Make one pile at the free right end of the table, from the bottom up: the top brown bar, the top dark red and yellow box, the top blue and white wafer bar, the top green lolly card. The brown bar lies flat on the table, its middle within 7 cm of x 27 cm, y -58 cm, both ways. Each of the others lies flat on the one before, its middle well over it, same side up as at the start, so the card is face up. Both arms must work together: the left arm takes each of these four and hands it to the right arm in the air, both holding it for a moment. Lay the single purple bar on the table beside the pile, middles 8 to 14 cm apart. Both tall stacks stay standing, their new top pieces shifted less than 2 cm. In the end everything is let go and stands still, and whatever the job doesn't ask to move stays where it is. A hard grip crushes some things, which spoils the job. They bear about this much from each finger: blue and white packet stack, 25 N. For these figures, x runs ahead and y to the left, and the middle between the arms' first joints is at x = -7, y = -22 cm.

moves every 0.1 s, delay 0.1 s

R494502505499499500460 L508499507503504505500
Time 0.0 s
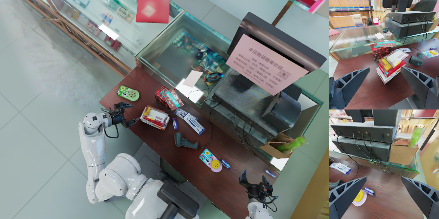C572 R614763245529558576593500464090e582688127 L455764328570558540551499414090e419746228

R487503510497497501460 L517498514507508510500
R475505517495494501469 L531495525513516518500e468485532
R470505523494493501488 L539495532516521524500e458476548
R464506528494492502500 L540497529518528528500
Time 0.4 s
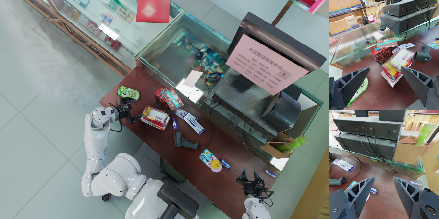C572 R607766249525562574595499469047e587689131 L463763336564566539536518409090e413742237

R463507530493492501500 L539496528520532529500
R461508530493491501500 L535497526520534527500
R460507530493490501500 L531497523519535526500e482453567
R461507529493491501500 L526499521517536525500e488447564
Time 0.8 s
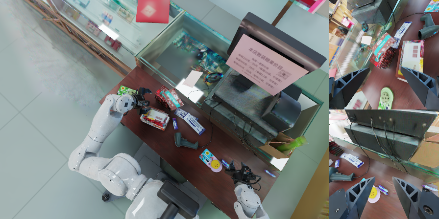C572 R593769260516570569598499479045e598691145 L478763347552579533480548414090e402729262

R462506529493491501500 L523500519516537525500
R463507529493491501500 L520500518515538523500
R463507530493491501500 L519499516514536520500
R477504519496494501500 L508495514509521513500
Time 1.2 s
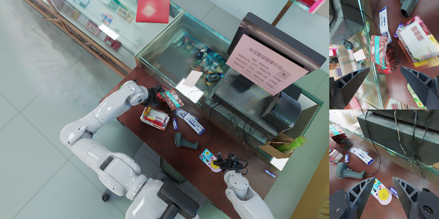C572 R577773271507578562600499491045e607692166 L488765353539588525425547453090e401710285

R478503519496495500500 L510493514509524512500
R471507523493494501500 L517498513510536515500
R462507529493491501500 L524498513510541515500
R464508529493491501500 L524496513509541514500
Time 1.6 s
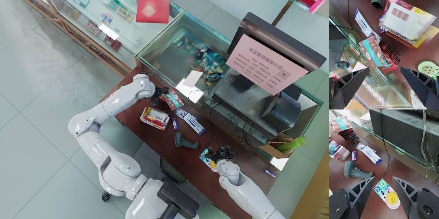C572 R566775279500583555600500499045e610693185 L491766357529594521404530499090e410709295

R462508529493491501500 L522498511507541514500
R463507529493492501500 L521499509506541513500e518442532
R463508529493492501500 L513499510505541512500e516380536
R479504518496495500500 L500499510505532511500e511388527
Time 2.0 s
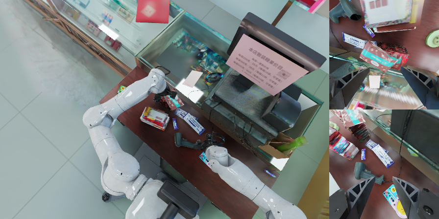C572 R551779290493589545599503511045e606694206 L503767358523596515414513550090e422710304

R477504518496495501500 L488500515505542515500e527378524
R470508523493494501500 L480501519505553519500e540384520
R462508529493492502500 L473502521505564523500e552392516
R463511529494493502500 L463499524505572527500e561400511
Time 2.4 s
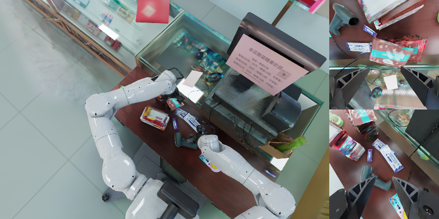C572 R540782299488592537598505519045e599696221 L515770356526596512434509575090e429692312

R465515528494494501500 L454499523505580530500e568411506
R466521527495496501500 L448499520504587533500e573424503
R470524527497497501500 L442500516503593536500e574439500
R474530524e464511527 L440499512502596537500e573456498
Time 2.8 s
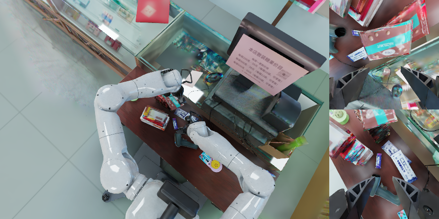C572 R527788310484594528596509526045e586700236 L523773359528596508478498598090e443678315

R477534522e463511524 L441499510500595536500e568475497
R483534518 L448500508499583532500e558491497
R486533514 L464501507499565525500e546503497
R491525509 L485503505498540514500e529507498
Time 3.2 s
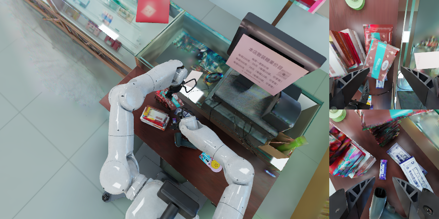C572 R518801318483595527596509528045e572705245 L512774360500600494571504571090e461670315

R494519506 L499505501498520505500
R498510503 L501504499499508502500
R499504500 L500501499
hold
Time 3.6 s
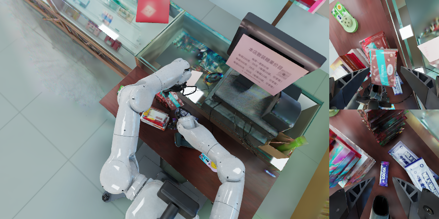C572 R516808320483595527596509527045e566710246 L510775361490599494587512548090e468672315

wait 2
R498509502500501500500
R496519504
R496523501
R499521500500501499500
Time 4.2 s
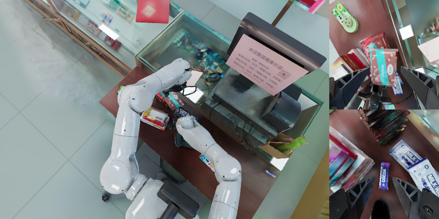C572 R515811321483595528596509527045e564712247 L510775361489599494587512548090e469672315

R501512500500501499466
R499504499500500500466
R500499500500500500479
R500499500500500500485
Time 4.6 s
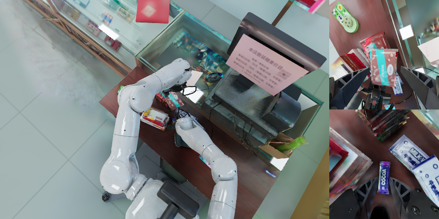C572 R515817321484595528596508526026e561715247 L510775361489599494587512548090e469672315

R500500500500500500485
R500500500500500500485
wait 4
R501485500
R501471500
R502456501
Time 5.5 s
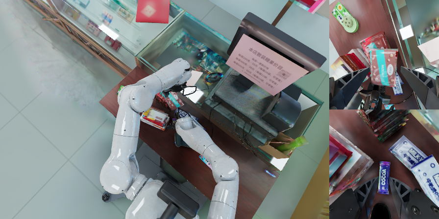C572 R515813321485595527596508526026e563712247 L510775361489599494587512548090e469672315

R501450499
R514453485
R527461470
R539475457
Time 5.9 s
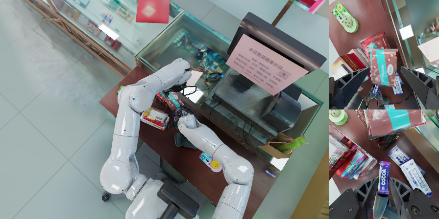C572 R519795317485595528596508526026e575703243 L510775361489599494587512548090e469672315

R541484453e549476463
R542495448e545480458
R543502446
R543505445 L498504499
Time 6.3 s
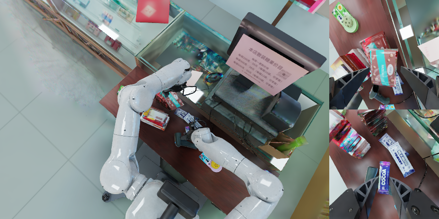C572 R536789298484595528596508526026e594694228 L510775361489599494587512548090e468672315

R542505446 L495507498500501499500
R542505446 L496510498
R542505445 L497511499
R542505446 L500511500
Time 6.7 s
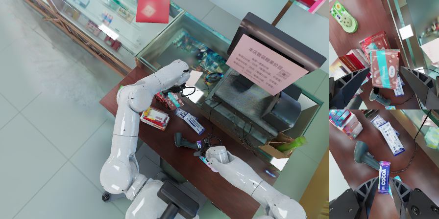C572 R553791276484595528596508527026e606691206 L509778360490599494588512547090e468673315

R542505446 L500511499
R542506445 L499507498
R542506445 L497504498
R542511446 L496502498
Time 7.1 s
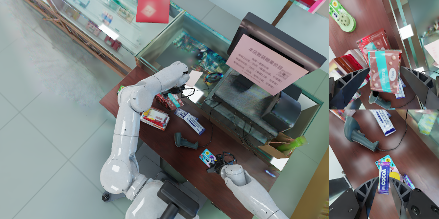C572 R570793255484595528596508527026e610689179 L508781360490599494588512547090e468675315

R542515448 L495501498
R539528454 L496502498501500499500
R536538459 L497504498
R528539466 L497505498502500497500
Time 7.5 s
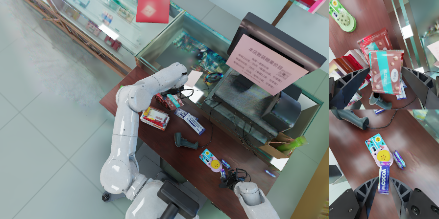C572 R586801236484594529596508527026e606689159 L507782359490599495588511547090e466674315

R521535474 L498505499503500495500
R511527486 L498503499503499493500
R504522492 L500502500503499492500
R501512498499500500522 L499501500502500496480
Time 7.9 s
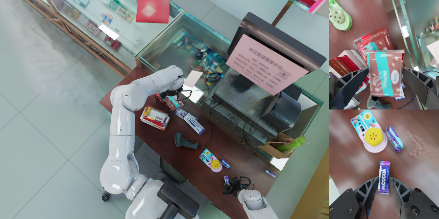C572 R593814228484595528596508526026e606691160 L507784359498600499588502547090e461672316

R501505498499500500522 L499500500500500499480
R501501499500500500515 L501500499500500500484
L500500500500500500484
L501500499500500500484
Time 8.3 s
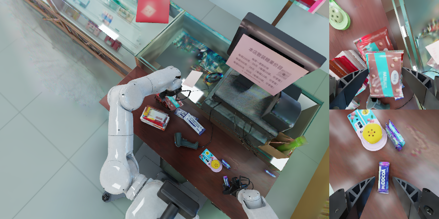C572 R594816227484595528596508526046e606692161 L506784359500600500588500548086e459671316

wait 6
R500487500 L500493500
R500474499 L500487500
R499462504503498499509 L500480501
R497456507504496498509 L500476501
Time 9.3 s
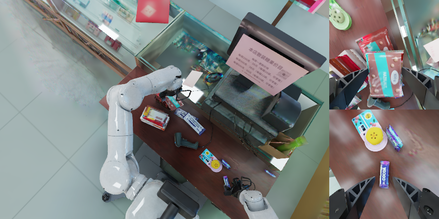C572 R594809226484595527596508527048e604691155 L507781359500600500588500547086e458669315

R487459520511489495505 L503476496499499498490
R479464533519482492500 L505478491498498498490
R472469537521478490500 L509484480497497497490
R471471538521476489500 L513489473496496496490
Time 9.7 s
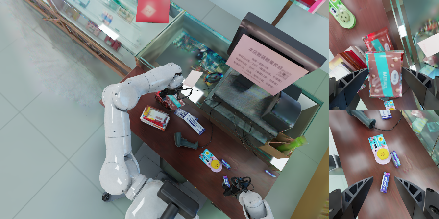C572 R588794235486590541589493546054e598692144 L508773355501600498587500549086e455665314

R470472538522475489500 L515492468495496496490
R470473537522475489500 L515492467495495496490
R470473536521476489500 L516493466495495496490
R469473537521475489500 L516493466495495496490
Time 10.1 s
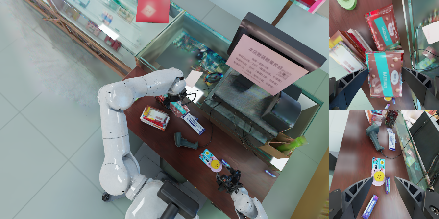C572 R577783251481576562563461567054e598692145 L514770342507599491583499555086e452662313

R469474536521475489500 L516493466495496496490
R470475536521475489500 L515493466495496495490
R471475535520475489500 L515493466495495495490e489502500
R471474536521475489500 L515493466495495496490
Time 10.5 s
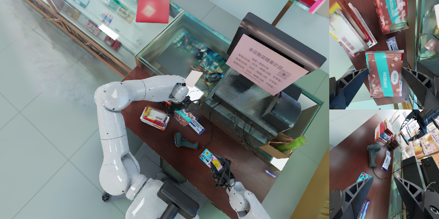C572 R564772266467558574529431567054e604689155 L520767327513598484579499561086e449661312

R471474537521475489500 L516493466495496496490
R471474537521475488500 L515494466495496496490
R472474536521476489500 L513494471496496496490
R473476534520477490500 L511495476496497497490
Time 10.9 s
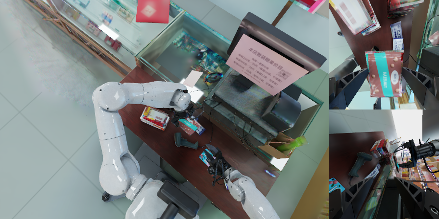C572 R552761280448542574495411546054e609687172 L526765313520596479575500566086e446661312

R480483526514483492500 L508496483497498498490
R486487519510489494500 L506498487498498498490
R493492509505494497500 L503499493
R497496503 L501500498
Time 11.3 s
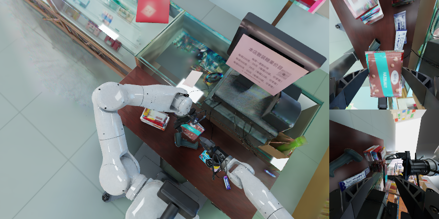C572 R545755289436535569477406526054e610685185 L529763307523594476573500569086e446662312

R500498502
R500498502
R499498501
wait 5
R494503507501501500500
R488507513
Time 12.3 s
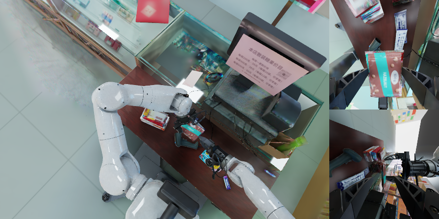C572 R544754290436535568476406525054e610685187 L529763306523594476573500569086e445662312

R483510515
R483510517
R485508515
R487507513
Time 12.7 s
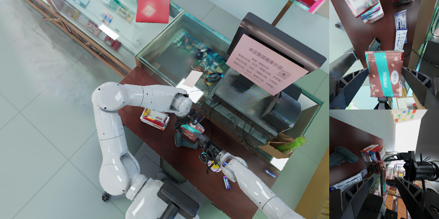C572 R538758297436534569476406525054e609687195 L529763306523594476572500569086e445662312

R493505507500500501460
R498502502500500501460
R501501500500500500460
R501501500500500500479
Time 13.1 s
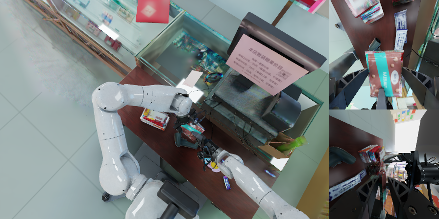C572 R536759299436534569477406525018e608689199 L529763306524594476572500569086e445662312

R500500500500500500487
R500500500500500500487
R500500500500500500487
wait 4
L500500500500500500514
hold
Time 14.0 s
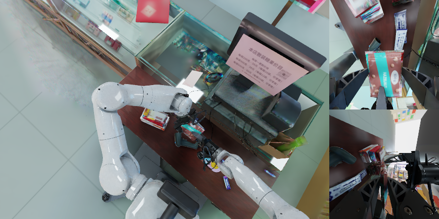C572 R536759299436534569477406525014e608689199 L530763306524594476572500569086e445662312

hold
hold
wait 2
L498494501
L497489503
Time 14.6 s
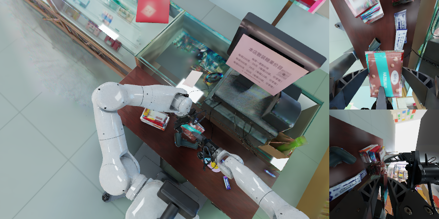C572 R536759299436534569477406525014e609689199 L529763306524594476572500569088e445662312

R511503491500503500490 L494482506
R521506482499506500490 L491479508501499501500
R536512469497511499490 L483486512502496503493
R544514462497513499490 L475495514503494504493
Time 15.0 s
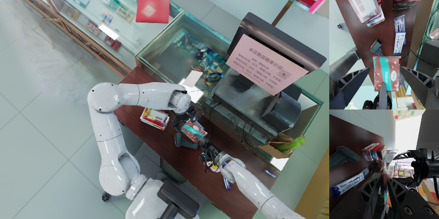C572 R542761294440535572478406527014e609689192 L526757309522595476571501570087e441660310

R548517457496515499490 L469502515504492505495
R549516457496515499490 L468504515504492505500
R549516456496515499490 L468505515504492505500
R549516457496516499490 L467505515504491505500
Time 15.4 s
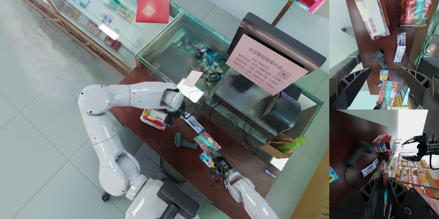C572 R561767277456539581482408535014e608689169 L514758315517597484563502577082e433659308

R548516456497516500490 L467505514504491505500e476508493
R549515456497515500490 L467505515503491505500
R551516456496516499490 L468506514503491505500
R551516457497516499490 L467506515504492506500
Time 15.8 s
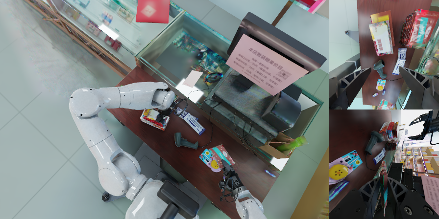C572 R580773260474544586489410542014e598692145 L500761322511599491552502585082e424662305

R550516456497516499490 L467506514504492505500
R551516456497516499490 L468506514504491505500
R550521457497514499490e484498485 L472512512503492505500
R549525458497512499490e495497495 L476518511503494504500
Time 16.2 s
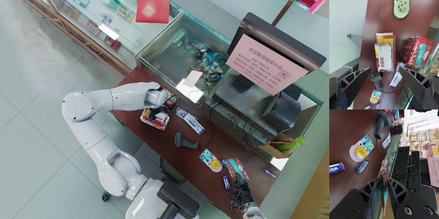C572 R600780242493547588497412547014e587694132 L486764328503600498542500591082e418664302

R544534463497508499490 L485523507501496502500
R539540467498505500490 L493525501
R528537476 L497520499
R519530483 L499515498
